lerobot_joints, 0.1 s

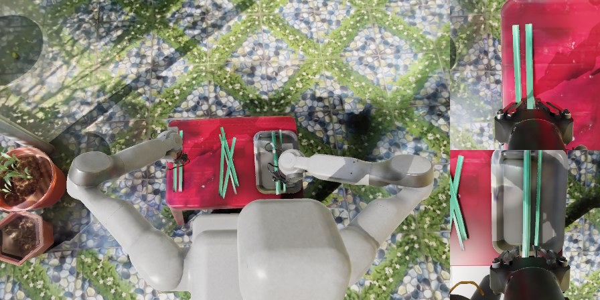R joints 13 40 -83 112 144 -20 60, 320 -171 88, -1 0 -100, 4 -100 0, 28. L joints -17 -45 93 -85 -139 30 -37, 423 270 18, 0 -1 -100, 1 -100 1, 14. Camera 47 56 1433, 29 0 -96, -2 -100 -1
{"right_j1.pos": 12.9, "right_j2.pos": 40.2, "right_j3.pos": -83.2, "right_j4.pos": 111.9, "right_j5.pos": 143.8, "right_j6.pos": -19.8, "right_j7.pos": 60.2, "right_grip.pos": 32, "left_j1.pos": -16.7, "left_j2.pos": -44.8, "left_j3.pos": 93.1, "left_j4.pos": -85.1, "left_j5.pos": -138.7, "left_j6.pos": 30.4, "left_j7.pos": -36.9, "left_grip.pos": 15}

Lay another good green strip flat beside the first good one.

{"right_j1.pos": 12.9, "right_j2.pos": 40.2, "right_j3.pos": -83.2, "right_j4.pos": 111.9, "right_j5.pos": 143.8, "right_j6.pos": -19.8, "right_j7.pos": 60.2, "right_grip.pos": 32, "left_j1.pos": -17.8, "left_j2.pos": -45.9, "left_j3.pos": 95.4, "left_j4.pos": -84.1, "left_j5.pos": -139.2, "left_j6.pos": 30.5, "left_j7.pos": -35.6, "left_grip.pos": 27}
